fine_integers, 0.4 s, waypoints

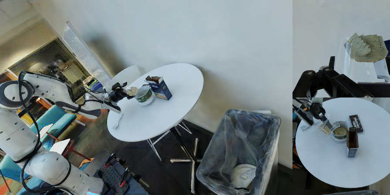R 554 -71 188, 45 -88 15, 34 1 -94, 81. Camera 239 -762 519, 39 77 -50, 60 -63 -50
55361,-7130,18750,-1452,17274,-18719,8135

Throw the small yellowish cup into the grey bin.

57003,-6428,18515,-4123,17892,-20364,8160
